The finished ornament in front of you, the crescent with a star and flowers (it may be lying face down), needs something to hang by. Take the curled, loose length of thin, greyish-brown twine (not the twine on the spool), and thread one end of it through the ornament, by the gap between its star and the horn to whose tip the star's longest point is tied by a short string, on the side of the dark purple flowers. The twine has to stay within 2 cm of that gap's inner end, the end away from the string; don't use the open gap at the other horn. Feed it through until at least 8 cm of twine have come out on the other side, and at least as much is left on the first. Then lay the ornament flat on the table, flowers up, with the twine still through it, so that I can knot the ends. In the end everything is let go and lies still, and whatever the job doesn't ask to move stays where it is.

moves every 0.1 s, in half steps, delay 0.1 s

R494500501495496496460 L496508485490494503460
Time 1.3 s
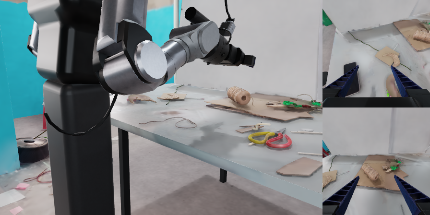C513 R566515486562523575577502436104e483510383 L480524583573560531540498408103e387507522

R489502505491494491460 L492516467479486505460
R479502509487488488460 L491518449468478506460
R472504512483484483460 L489520440460470511460
R470504510481484481472 L492516440459468512465
R467504511483484483488 L492514442462466512481
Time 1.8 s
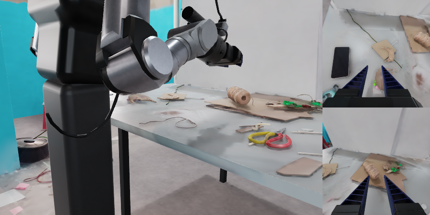C513 R562516488558525577581486443039e486509380 L476529573562574527559478422037e391509522

R467502511481484481500 L492514447463464513494
R467504511481484481500 L492512447465462514500e519492529
R466502512484482481500 L492510450467460515500e513486537
R466502512484482481500 L489514450470462518500
R465502511485482479500 L493514452471460516500
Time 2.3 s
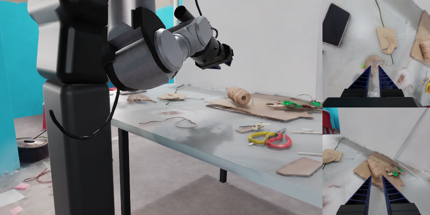C513 R553517491550529581584462461032e490506375 L473534558541589517587467464025e397506529

R465502511485482479500 L487518453473458520500e482438583
R465502511485482479500 L487520456475456521500e497436579
R465502511485482479500 L487520456476458522500
R465502511485482479500 L489522457478456523500
R463502510485482479500 L491522459481454523500e530456547
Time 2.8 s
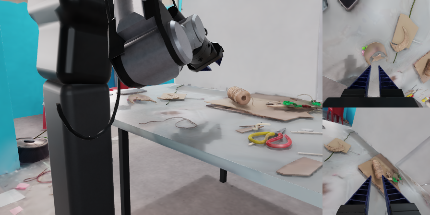C513 R545518493544531584580444479032e494503373 L470538547521597508597479507025e397496544

R463500510487482481500 L488528462484454525500e535462538
R465500511488482479500 L487534463487454525500
R471502509490484483500 L491540471491470519500
R477502508494488488500 L497544478496488509500e507492508
R488498506498494493500 L499528492498494503500e499484512
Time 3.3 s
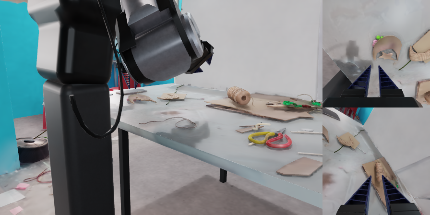C513 R538518495537533587571429497032e498501371 L468546538501600500591499542025e404491549

R495498504 L496508499
hold
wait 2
L501510498
L501520498
L501532496e496486509
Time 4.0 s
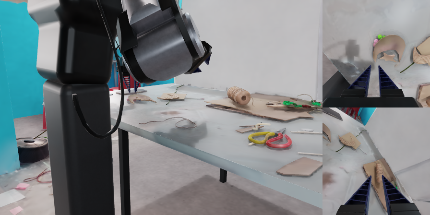C513 R537518496536533587570428499032e498501371 L468550537501600500590500544025e404489550

L501534496500502500500e497480515
L499524502
L499520502
L500518500e501486508
L498520496e502484511
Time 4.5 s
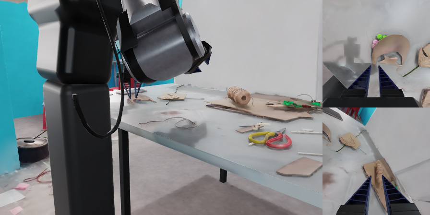C513 R537518496536533587570428499032e498501371 L468556537501600500590499543025e403487552

L499516502
L499510502
L499508502
L500512500
L498512499e504490508
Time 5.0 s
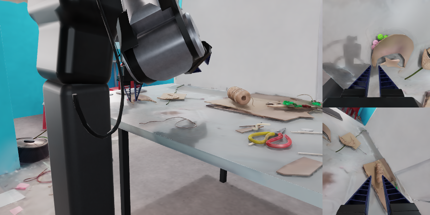C513 R537518496536533587570428499032e498501371 L468559537501600500590499543025e403486553

L498510499e504486508
L499508502
L500506500500500500475
L500502500500500500475
L500502500500500500487
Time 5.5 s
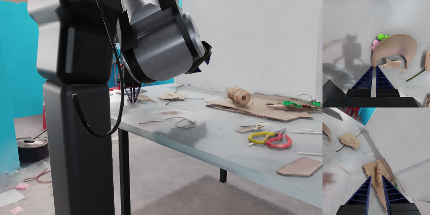C513 R537518496536533587569428499032e498501371 L468561536501600500590499543011e404484554

L500502500502500501491
L498502499502500501491
L498500499500500500491
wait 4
R493500502496496495500 L504480498
R488500503493490490500 L508460496
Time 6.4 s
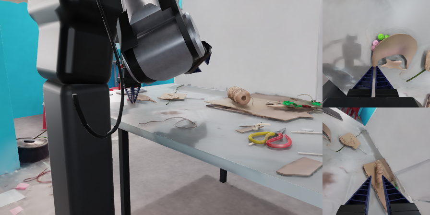C513 R536518496535533587568427500032e500500371 L467560536500600500590500543009e403483554

R480502507490484483500 L514446498495520494491
R473504510488480476500 L512444497489540487491
R469502512489478475500 L512452501489544485491
R467502511489478475500 L512460501492544484491
R466500510489476475500 L512468504492544484491
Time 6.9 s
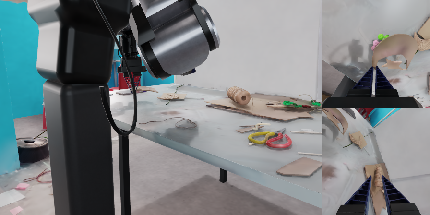C513 R530518498527536589550415519032e506497370 L470548535507599490599494513009e401477557

R466500510489476475500 L513472502492544484491
R467500508492478474500 L515478506493544482491
R466500510492478474500 L517482507494544481491
R466502510492476474500 L519486509496542482491
R467500511493476472500 L519488509496540482491
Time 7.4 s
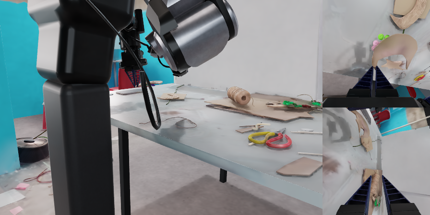C513 R522518500518538591526409533032e513494371 L473543535516597480595479475009e399473559

R469502509493476472500 L524488508497542480491
R469502509494476474500 L526490509498542479491
R470502510494476474500 L531492508499540477491
R472506512494476474500 L532494506499540477491
R476506512496476475500 L536496504500540476491
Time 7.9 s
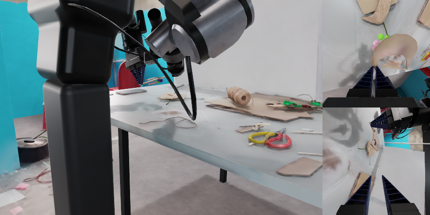C513 R513519503507540591491409541032e522489375 L479540536524592468568461438009e400474559

R479508512497476473500e553466526 L538496505503540475491
R482510511497476473500e556462531 L542498503503540475491
R481512513496474472500 L545498503503540475491
R487512515498476472500 L547502500504538474491
R491512516500476473500 L550504497506538472491
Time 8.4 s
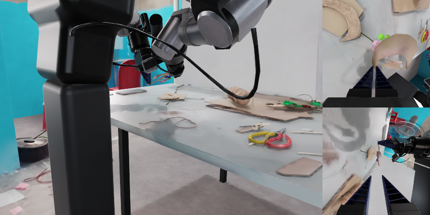C513 R508520506497541591463415537032e532482380 L488540536530587462534453419009e405477558

R496514512500482480500e536468529 L541506495505530479491
R500510510499486484500e535468530 L535506496503520485491
R499508504499492492500 L520504500501510491491
R502504501 L506502502
hold
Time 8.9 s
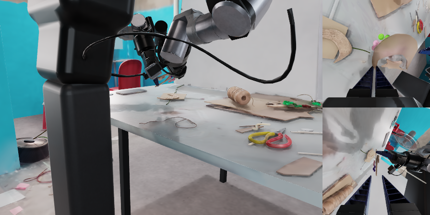C513 R507522509492542590447421532032e538478385 L496541535534584457509452413009e410480557

hold
hold
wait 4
R498506513
R496512526
R497510520e516498536
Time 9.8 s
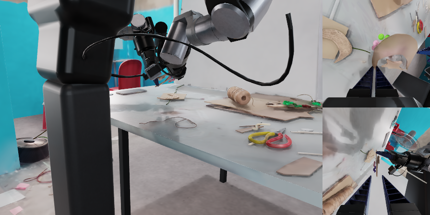C513 R507523510491542590447421532032e538478387 L496541535535584458509452413009e410480557

R500508517498502499500e518490536
R501510518
R497510520
R500510517
R499508514e510494524
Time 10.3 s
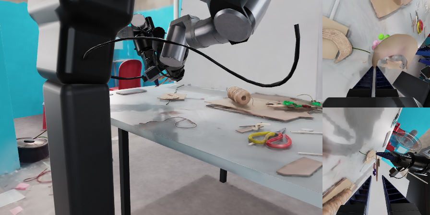C513 R506525515492542590448421532032e540479394 L496541535535584458509452413009e410480557

R501504508e512488521
R501504508
R502506511
R501506513
R500504507498500499468
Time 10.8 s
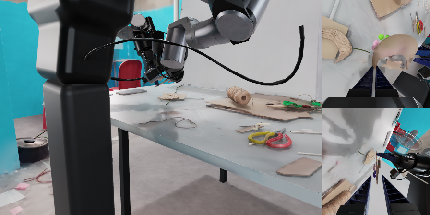C513 R506527518492542590447421533032e541479398 L496541535535584458509452413009e410480557

R500502503498500499468
R500500500498500499482
hold
hold
hold
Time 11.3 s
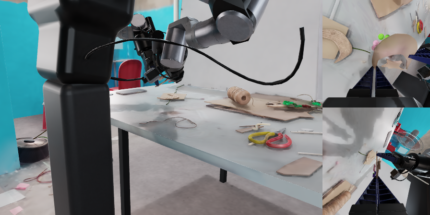C513 R506527519492543590447422533003e541479399 L496541535535584458509452413009e410480557

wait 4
L500500500502500501516
L500500500502500501516
L500500500500500500513
L500500497
hold
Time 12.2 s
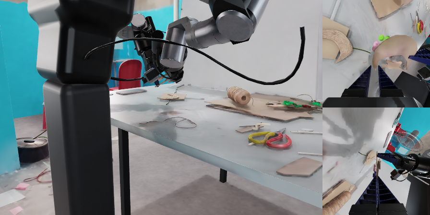C513 R506527519492544590447422533003e541479399 L496541535535584458510452413024e410480557

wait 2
L495488506
L492476511
L486458522
L481444526
R502498501500504507498 L487460521498490503507
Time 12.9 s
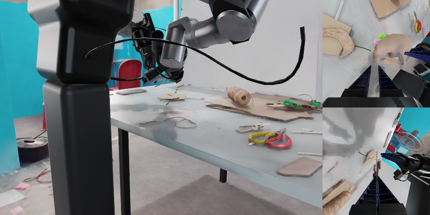C513 R506527519492544590447422533003e541479399 L493534539534584457510452413024e408477558

R502498501499506514498 L497480510494482505507
R500500500498514530498 L496486505485464514505
R497502500497520545498 L496482509477446521500
R494498501496524549498 L497480510473440523500
R496498499497524552498 L497478510472436522500
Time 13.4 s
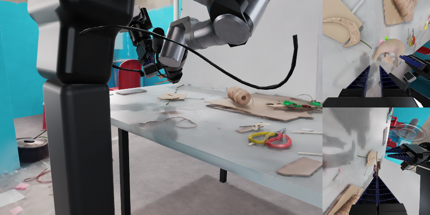C513 R506527519492544590473413540003e540481398 L492530541537583458543445429031e405474559

R497498500497524552498 L500480510471436523500
R497500500497524552498 L500480510471438523500
R496496502497524552498 L505482511469438522500
R497498500497526552498 L505482511468438524500e486506495
R499498502497526552498 L506484509468440524500e489506495
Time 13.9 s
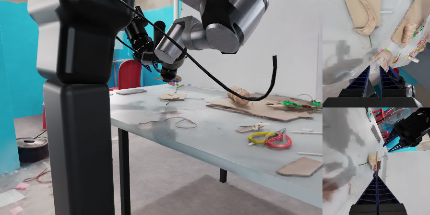C513 R506527519492543590525414544003e536486396 L492525543544580459583447484031e399472559

R497500500495524551498 L509484509466440522500
R499498502496524549498 L509486509465440521500
R499498502497524552498 L509488509466440522500
R500498500497524552498 L510490507464440523500
R500498500497524552498 L511490505464440523500
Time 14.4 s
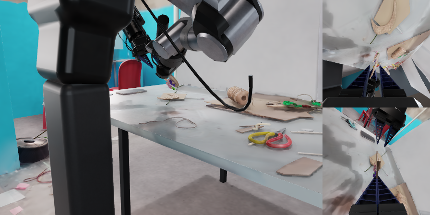C513 R506527519492543590570438536003e533490394 L494522545549577460583472548031e396472559

R499500502497526552498 L510492507462442522500
R500500503495526551498 L509494504462444522500
R500500500495524551498 L512496504461442523500
R503500500495524551498 L512498501460442521500
R502502501497526552498 L511502498459444522500e490512493
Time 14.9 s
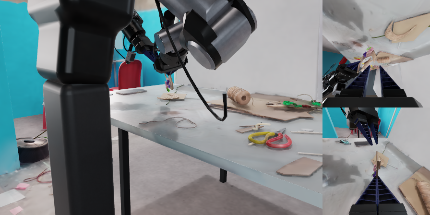C513 R506527519491543590597485516003e528495393 L498520547556574462540516590031e393472558

R502500501497526552498 L510504497458446524500e495512494
R501502498495524551498 L512502497459446519500
R503502500495522548498 L511508495461448519500
R502502501497516535498 L506510495472464514500
R502502501499512522498 L504506495482480507500
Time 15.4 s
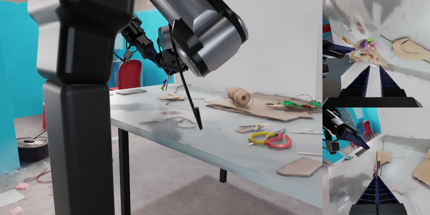C513 R506527519491542590596526497003e523498392 L500521546560571463492552585031e391473557

R500502500499506512498 L500502500492490504500
hold
hold
hold
hold
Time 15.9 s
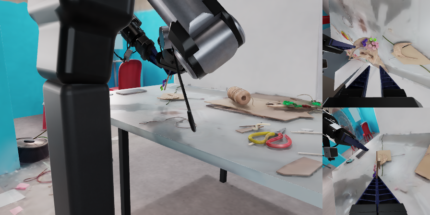C513 R506527519492542590595531494003e522499391 L500522546560571463487554583031e391473557

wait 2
L508508496
L516518492503502500500
L524524488
L524522488503500500500
L519516491503500500500
L514514491
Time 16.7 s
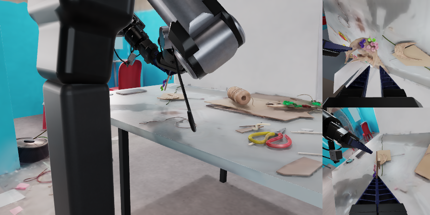C513 R506527519492542590595531494003e522499391 L505526544560571464488552585031e395476557

L515512493
L512512494
L510510497
L508510496
L506506499
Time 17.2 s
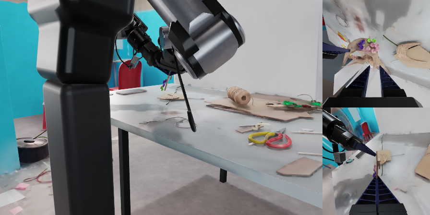C513 R506527519492542590595531494003e522499391 L508529542560571464489552585031e398478556

L506506499
L508508499
L508508496
L506506499500500500468
L502502501500500500468
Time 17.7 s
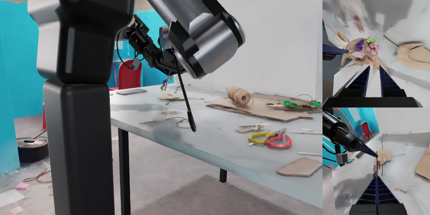C513 R506527519492542590595531494003e522499391 L509530541560571464489552585025e399479556

L502500501500500500481
L501500498500500500488
L501500498500500500488
L500500500498500499488
hold
hold
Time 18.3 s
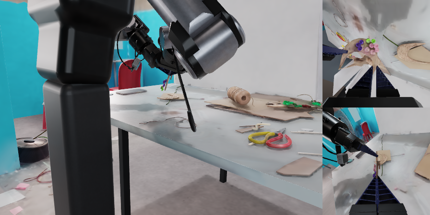C513 R506527519492542590595531494003e522499391 L509531541560571464489552585012e399479556

hold
hold
R498500499500500500520
R498500499500500500520
R498500499500500500514
hold
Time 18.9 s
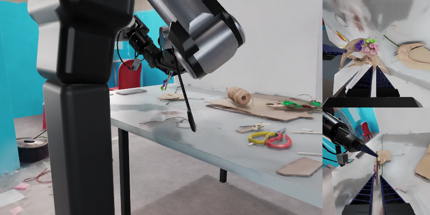C513 R506527519492542590595531494021e522499390 L509531541560571464489552585012e399480556

hold
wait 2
R505490479
R509482457
R520482438495494486500
R526486430488488476500
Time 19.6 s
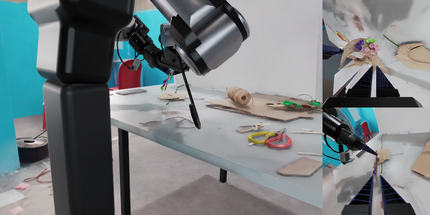C513 R507525513492543590595530495021e524495387 L509531541560571464489552585012e399480556

R525494442483482465500
R518498459481478459500
R512504467479474460500 L497502498
R510506470478472462500 L492504497
R511510471478472462500 L486508492498506499490
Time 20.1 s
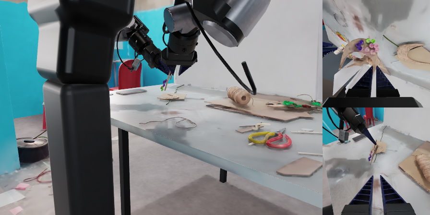C513 R512525500492560579599499510021e534480383 L509531541560571464489552585012e399480556

R507510473478470462500 L484510488498512496490
R506514472478468466500 L483514490495512496490
R504514474478468466500 L481514489495512496490
R508514476478466466500e520482537 L480516490495512496490
R502514477477464471500 L478516489495512496490
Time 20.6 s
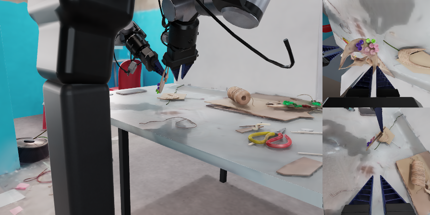C513 R514530492494579561585472544021e543471392 L504534539558568455501554584012e396482554

R504516478477464473500 L480514490494512495490
R502518477477462473500 L479514487494512495490
R501518478478462476500 L478516489495512494490
R499518477477462478500 L479514487495512494490
R500520476477460478500 L478514489494512495490
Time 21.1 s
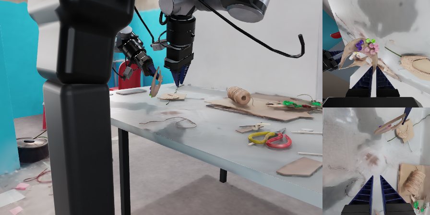C513 R514534486496590543560468573021e546468401 L499537536556563447513557581012e395485552

R498520476477458481500 L477512488495512494490
R498522476476458482500 L477514488495512494490
R498522476476458485500 L476514485495512494490
R495524476475458487500 L475514487493510492490
R495526476475458490500 L475514487493510492490
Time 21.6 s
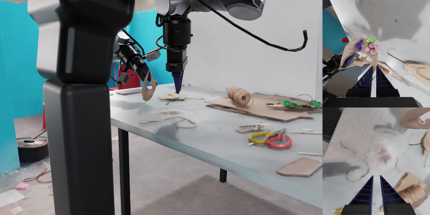C513 R512540479498598521522480595021e547466412 L493541533554557438526559577012e395488550

R495530476474456491500 L475512487495508494490
R495532476474458491500 L477510488495508494490
R495532484481470496500 L483508490495506496490
R495532486488482499500 L489504495
R499518492496492499500 L495500496
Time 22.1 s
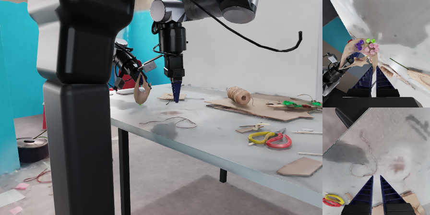C513 R510548473500600501486499599021e546467422 L487544531552552432533560572012e394491547

R500506497e502492504 L498500496
Re502490504 L501498496
L501498496
L501498496
hold
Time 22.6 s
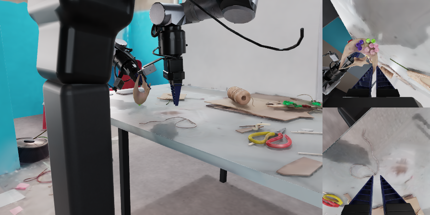C513 R510549473500600500485500599021e546467422 L487544530552552432534560572012e393491547

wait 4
R497516500500502500500
R495530504500506500500
R492536501
R494532501
R496526499499502502500e499500512
R494522501e499494514
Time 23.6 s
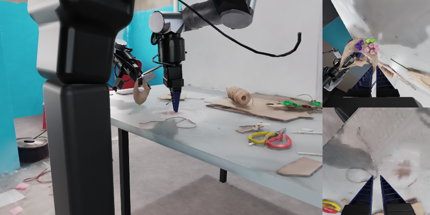C513 R509555474500600500488500599021e545470423 L487544530552552432534560572012e393491547

R499512502
R499510502
R499512502
R497514500
R496512499e499494512
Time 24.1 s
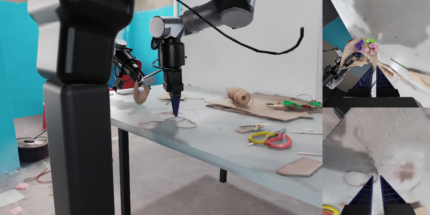C513 R510559474500600500488500599021e545470424 L487544530552552432534560572012e393491547

R497510500e501490513
R500506500
R498506499
R499504502500500500479
R497502500500500500479
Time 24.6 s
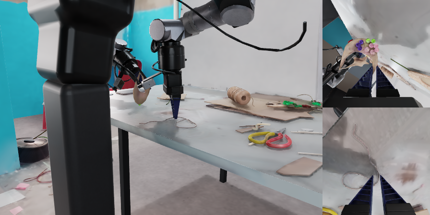C513 R509561474500600500488500599016e545469425 L487544530552552432534560572012e393491547

R497502500500500500491
R497502500
R496502499
hold
hold
